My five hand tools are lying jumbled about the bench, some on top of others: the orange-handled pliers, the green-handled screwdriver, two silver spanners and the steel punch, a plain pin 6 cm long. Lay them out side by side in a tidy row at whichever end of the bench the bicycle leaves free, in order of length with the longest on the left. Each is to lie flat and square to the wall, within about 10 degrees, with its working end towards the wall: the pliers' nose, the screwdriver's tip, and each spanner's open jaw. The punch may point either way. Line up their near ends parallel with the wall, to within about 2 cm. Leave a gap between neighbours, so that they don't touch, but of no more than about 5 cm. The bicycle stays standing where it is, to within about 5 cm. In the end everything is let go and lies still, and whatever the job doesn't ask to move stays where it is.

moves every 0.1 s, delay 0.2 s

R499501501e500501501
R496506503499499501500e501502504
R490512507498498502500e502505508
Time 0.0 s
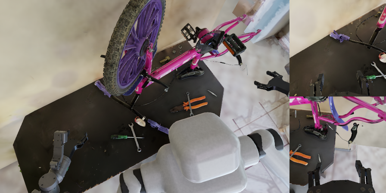C572 R628733344453558567581497559073e645727229 L419736287510559580599500488073e461726178

R486517510496497502500e503507513
R480522512495496502500e504509518
R475526514495495502500e504510521
R470530515494494502500e504510523
R466533514492493501500e505510527
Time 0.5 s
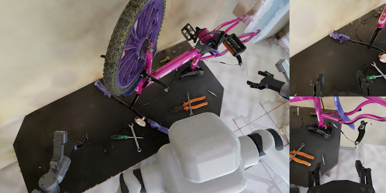C572 R622741348448561561578503563073e647729235 L419736287510559580599500488073e461726178

R464536513492492499500e505509529
R462537511492492498500e505508530
R461538508492491496500e504506531
R463539506492490494500e504504533
R466539503492490492500e504502533
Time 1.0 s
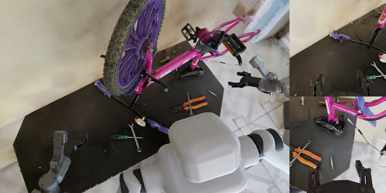C572 R607758354443568547571511570073e649734247 L419736287510559580599500488073e461726178

R471539500493491490500e504500532
R476538498494491488500e503499530
R482537496494491487500e503497530
R488534496495491487500e503495528
R495532496496492487500e503494524
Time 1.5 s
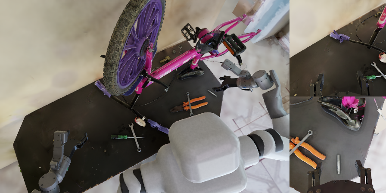C572 R591780354451583526559510580073e651734263 L419736287510559580599500488073e461726178

R500528496497494487500e502494521
R503524496498495488500e502493518
R505520497498495490500e502493515
R507517498499496491500e502494512
R506512499499497493500e501496509
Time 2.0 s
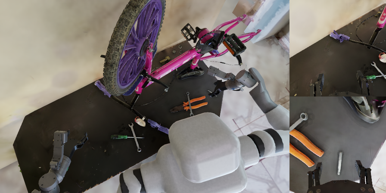C572 R590795352468594515551503586073e652732274 L419736287510559580599500488073e461726178

R505507499500498496500e501497505
R502502500e501499502
hold
hold
hold
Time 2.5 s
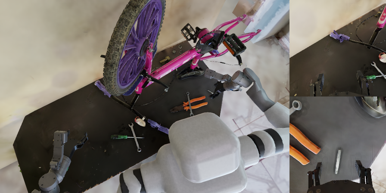C572 R592799352475596514548500588073e653730278 L419736287510559580599500488073e461726178

hold
R500501499500500499463
R500502499500500499463
R500503500500500500475
R500503500500501500493
R500504499
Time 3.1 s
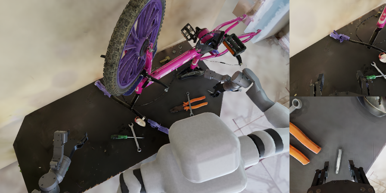C572 R592799351476596513548500588040e653730278 L419736287510559580599500488073e461726178

R501504499
R501504499
R501504499
R501503499
R501504500
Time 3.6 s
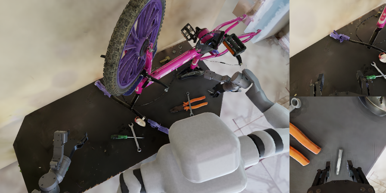C572 R592801351476596513548500587036e653731277 L419736287510559580599500488073e461726178

R500504501
R500504500
R500504501
R501504501
R501504500
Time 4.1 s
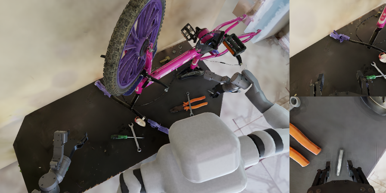C572 R592802350476596513548500587036e652731277 L419736287510559580599500488073e461726178

R500504500
R500505500
R500504500
R501503501
R501503501
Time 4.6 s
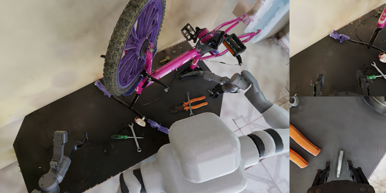C572 R592804350476596513549500587036e652732276 L419736287510559580599500488073e461726178

R500504501
R500503500
R500503500
R500503501
R501504500
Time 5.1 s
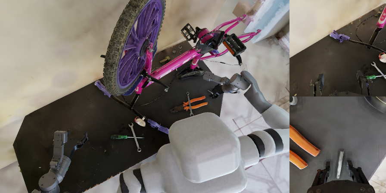C572 R592805350476596513549500587036e651732276 L419736287510559580599500488073e461726178

R501503500
R500500500
hold
hold
hold
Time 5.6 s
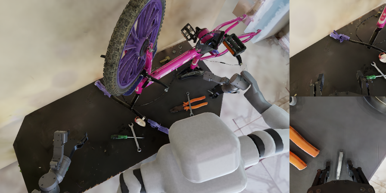C572 R592805351476596514549500587036e651733276 L419736287510559580599500488073e461726178

hold
R500503500500499500472
R500505500500499501472
R501504500500500500475
R501502500500501500490
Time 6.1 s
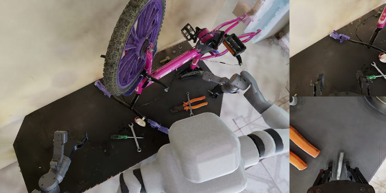C572 R591806351476596513548500588018e651733276 L419736287510559580599500488073e461726178

R501501500500501500493
R501501500500500500493
R501501500500500500493
R501495500
R501489500
R500474500
R500463501
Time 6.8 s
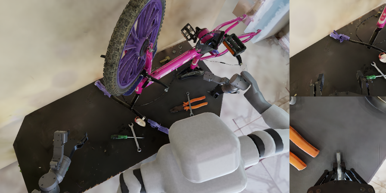C572 R592805350476596513548500588008e652732276 L419736287510559580599500488073e461726178

R500458502
R500457503
R499457503
R500457503
R500473503
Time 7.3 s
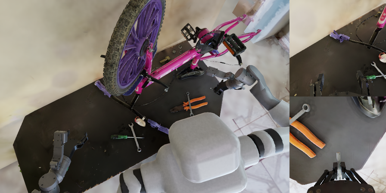C572 R592788350475596512549501587008e656725279 L419736287510559580599500488073e461726178

R500490503e505487504
R499498500e503492502
R501498501
hold
hold
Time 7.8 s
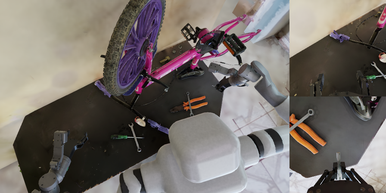C572 R592780350475596513548501588008e659718281 L419736287510559580599500488073e461726178

Re499503499
Re498505498
Re498506498
Re498506498
Re498506497
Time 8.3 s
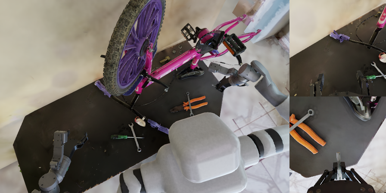C572 R592779351475596513548500588008e659717282 L419736287510559580599500488073e461726178

R499501499e501497501
R494503498500499501493e500498502
R487505496500497501493e498502504
R479507494501496502493e496504506
R471509491501495503493e495506507
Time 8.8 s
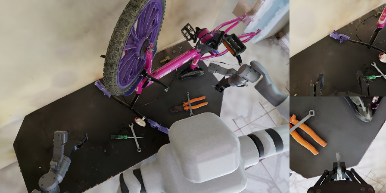C572 R590780350475596513547500588008e660716283 L419736287510559580599500488073e461726178

R467511487500494504493e494506509
R462511485500493504493e493506511
R460510483501493504493e492506513
R457510479501493504493e491506515
R458510475500492504493e491505516
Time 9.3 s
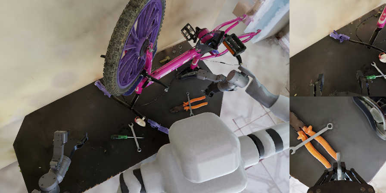C572 R577785345470594512540501592008e657718286 L419736287510559580599500488073e461726178

R459510472500492503493e490504518
R462509471500492502493e489503519
R466509468500492502493e489502519
R471509468500493501493e489500519
R477510467500493499493e489498520
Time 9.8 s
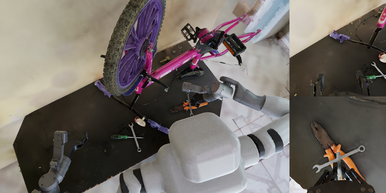C572 R555791332463592508527502596008e652720295 L419736287510559580599500488073e461726178

R482509468500493498493e489497520
R489509470500494497493e490496518
R494509473500495497493e491495516
R499509475500495496493e492494515
R503509479501496496493e492494514
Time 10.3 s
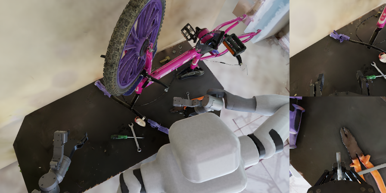C572 R547796316465594504517502599008e647719304 L419736287510559580599500488073e461726178

R504507483501497496493e493494511
R505506486500497496493e494496509
R504504490500497497493e496497507
R503502494e498497504
R501501498e499499502
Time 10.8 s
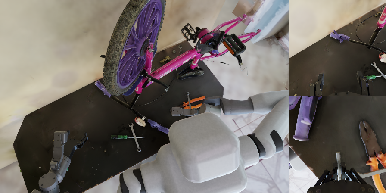C572 R548800307472596503511500599008e644716310 L419736287510559580599500488073e461726178

hold
hold
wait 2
R500506499
R500511499
R500514498
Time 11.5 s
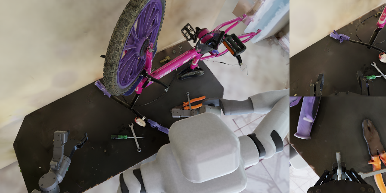C572 R549800306472596503510500599008e644716311 L419736287510559580599500488073e461726178

R500513498e493498508
R500508498e494495509
R501504502
R500504502
R500503501501501499514
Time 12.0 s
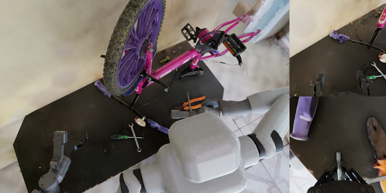C572 R549805305472596502510501599008e642715312 L419736287510559580599500488073e461726178

R500500500500501500507e496495507
R499498499500500500512e496491508
R501498501501499499506
R499493500501499500505
R499488499
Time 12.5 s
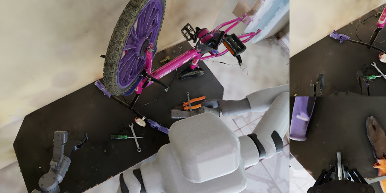C572 R549806306473596503512500599018e641713315 L419736287510559580599500488073e461726178

R499478501500500500535
R499472502500500500535e503482505
R498481503501500501523e501485505
R500493504502500501506
hold
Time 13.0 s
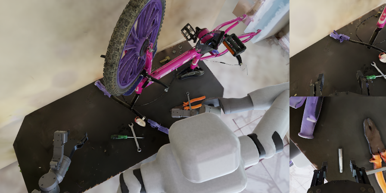C572 R549798305473596502511501599053e642710316 L419736287510559580599500488073e461726178

hold
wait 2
R498500501e499500501
R492498503500503503500e498499502
R485496507499508506500e496498504
R481495513499512507500e495497506
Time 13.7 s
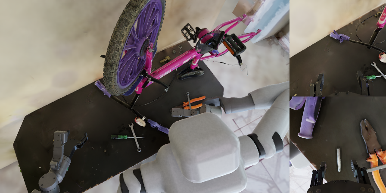C572 R548796306472596503512500599056e642708316 L419736287510559580599500488073e461726178

R478494519500515508500e493496508
R477493524500519508500e491495509
R481493530499523508500e491494509
R486494536500526507500e491492509
R495495541500529504500e490491510
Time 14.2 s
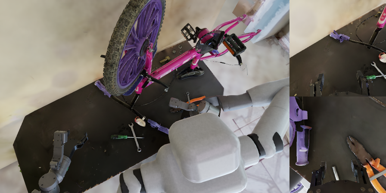C572 R538793314460591511539506592056e639706319 L419736287510559580599500488073e461726178

R503497542500530502500e490490510
R512499542501531500500e490490509
R520501538500531498500e490490509
R526502533500530496500e491490508
R529502529500528495500e491491507
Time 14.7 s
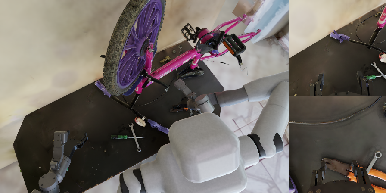C572 R539792334468589532581509557056e635702324 L419736287510559580599500488073e461726178

R529502521499525495500e492491506
R526501515500521495500e493492505
R520500510500515495500e494495504
R512500505499508497500e497497502
R504500503500503499500e499498501
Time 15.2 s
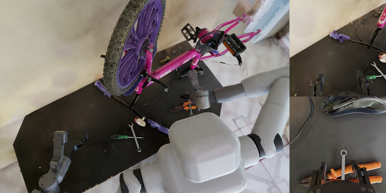C572 R554793345493591540599502515056e631697327 L419736287510559580599500488073e461726178

hold
hold
hold
hold
R499506501499500500474
R499511500499500500474
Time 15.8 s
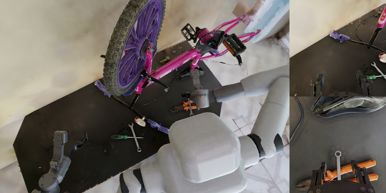C572 R556793346496592540599500510056e630697327 L419736287510559580599500488073e461726178

R499513498499500500483
R500512498
R500511499
R500511498
R499511498
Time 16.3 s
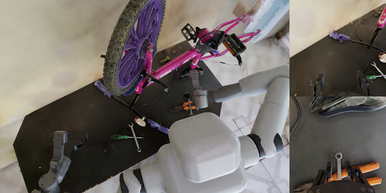C572 R556796346496592539599500510031e629698328 L419736287510559580599500488073e461726178

R500512498
R500510498
R500508498
R499506499499500500478
R500505499499500500478
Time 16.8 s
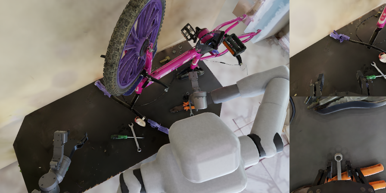C572 R556802346496592539600500510031e628701328 L419736287510559580599500488073e461726178

R499503499500500500478
R499502498500500500491
R500502498500500500493
R501501498499500500493
R501501498499500500493
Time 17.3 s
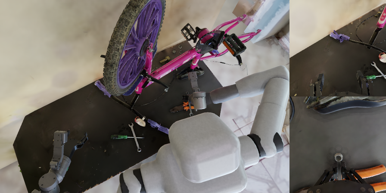C572 R555803346496592539600500510008e627701328 L419736287510559580599500488073e461726178

R501495498
R501489499
R499475501
R498465502
R497461503
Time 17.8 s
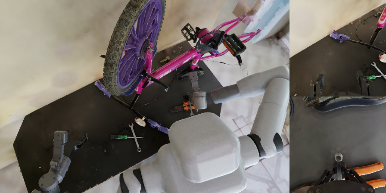C572 R556800345497593538600499510008e628700328 L419736287510559580599500488073e461726178

R498461503
R498475503
R497489503
R499498501
R499498501
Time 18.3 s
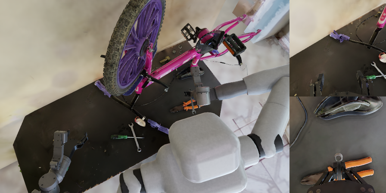C572 R556786346497592538600500510008e632694327 L419736287510559580599500488073e461726178

R499498501
R499498501
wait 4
R496500501501498501493e500500500
R485500503503492503493e498501501
R471500503504484505493e495501503
R459501499505476506493e492502504
R452502494507470507493e490503505
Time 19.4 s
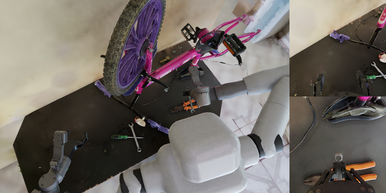C572 R551785347490591541598503518008e632694327 L419736287510559580599500488073e461726178

R450505483506465506493e489504506
R454509471504462503493e487504506
R462513462503461500493e486505506
R474518456502461497493e486505506
R487522454501463494493e487504505
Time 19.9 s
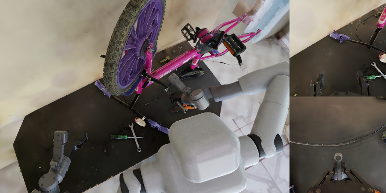C572 R527786339457584534569506572008e627695329 L419736287510559580599500488073e461726178

R499524457500467492493e488504505
R508524463499472491493e489504504
R513522472499478491493e491503503
R512517480500484492493e492503503
R508511488500491495493e495502502
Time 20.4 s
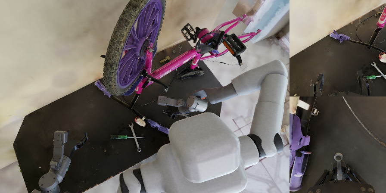C572 R523796319454589507515500599008e621696332 L419736287510559580599500488073e461726178

R503505494499496498493e498501501
R502503498
hold
hold
hold
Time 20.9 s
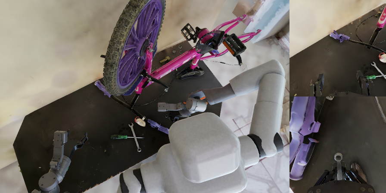C572 R526799315459591501503500600008e619697332 L419736287510559580599500488073e461726178

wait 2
R500506499
R500511499
R500514499
R500514499
R500511499
R501507499
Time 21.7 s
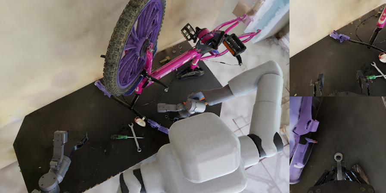C572 R526804315459591501503500600008e618699332 L419736287510559580599500488073e461726178

R500502499501500501514
R500500499501500501507
R501499499500500500512
R502499499499500499507
R501494499499500499505
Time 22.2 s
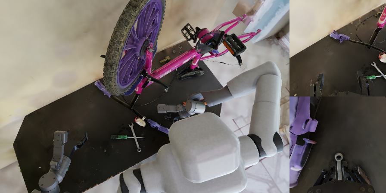C572 R525806315458591502503499600016e618700332 L419736287510559580599500488073e461726178

R501488499
R506476501
R513469502
R515465502501500501540
R516465501501500501540
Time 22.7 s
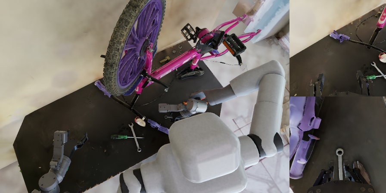C572 R528800314460592501503501600021e621697332 L419736287510559580599500488073e461726178

R509478501501500501539
R502492502501501501520
R499498500500500500509
hold
hold
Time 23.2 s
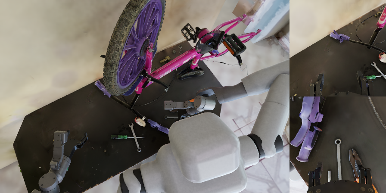C572 R533790314459591501504500600071e629690328 L419736287510559580599500488073e461726178

hold
R506500509501503499500e505499497
R524503531502510495500e517497491
R551505557503519490500e531494481
R576503573503527487500e542492470
R596499573502532486500e547492461
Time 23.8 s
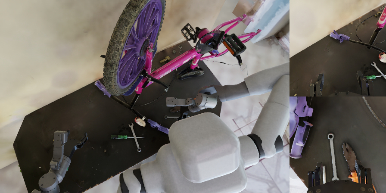C572 R540791321465593506512499599072e634689325 L419736287510559580599500488073e461726178

R607496562500534486500e547494454
R607494543498533488500e541498452
R596492525496529491500e534500454
R575493511496523494500e524501461
R545495505498515498500e514501475
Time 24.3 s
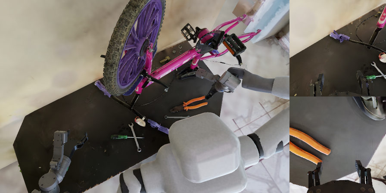C572 R585790348492598516557491582072e653687308 L419736287510559580599500488073e461726178

R519498502499506499500e506500489
R505500500
hold
hold
hold
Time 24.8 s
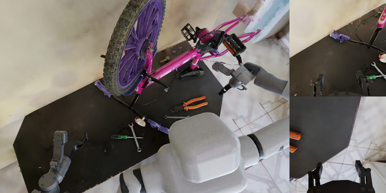C572 R605788351501599512573491568072e660687297 L419736287510559580599500488073e460726178

hold
L504504503500502499484
L508508505500504499484
L510510507500505498489
L510509507501505498500e495485494
L510509507501506498500e494482493
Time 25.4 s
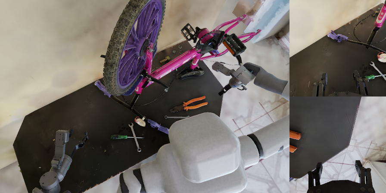C572 R605789350501599512573491568072e660687297 L421738288513559580599499485058e460726178

L509513504498505498500
L509512506499505498500
L508508506500504499500
L508508505500504499500e494490498
L509508506501505499500e493488498
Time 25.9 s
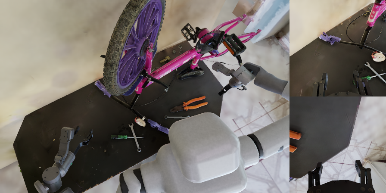C572 R605789350501599512573491568072e660687297 L426742291522558579597496476057e457721177

L511511505500505498500
L511510506500505498500
L511509507500505498500
L511509507500505499500
L511509507500505499500e490491501
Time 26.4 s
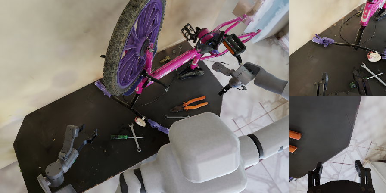C572 R605789350501599512573491568072e660687297 L431746294530556577595494468057e455718177

L508507505500504499500e491490501
L509508503499504499500
L510508505500504499500
L512508506501505499500
L512508506501505499500
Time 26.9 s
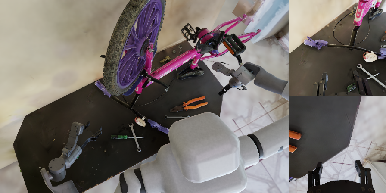C572 R605789350501599512573491568072e660687297 L436750297537555575592493461057e451716178

L512507506500505499500
L511507507500505499500e489494505
L511507507501505499500e489493505
L510508504500504499500
L511507504500504499500
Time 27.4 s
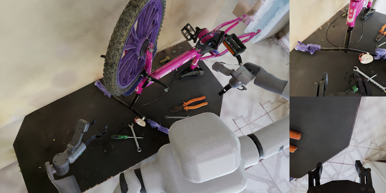C572 R605789350501599512573491568072e660687297 L441753300544554572588492453057e447715180

L512507505500505500500
L513506506500505500500
L513506506500504500500
L513506506501504500500
L514506506501505499500
